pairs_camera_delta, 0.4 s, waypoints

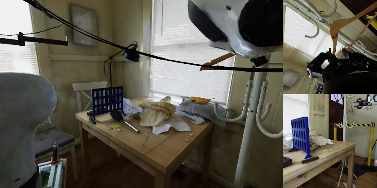R 342 -156 452, 53 -18 83, 46 88 -10, 50. Camera 443, 1 -97 -23

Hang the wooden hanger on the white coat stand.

position x=-27 y=+14 z=-24 rotation rx=+0.4 ry=-0.7 rz=+0.9 grip=-1
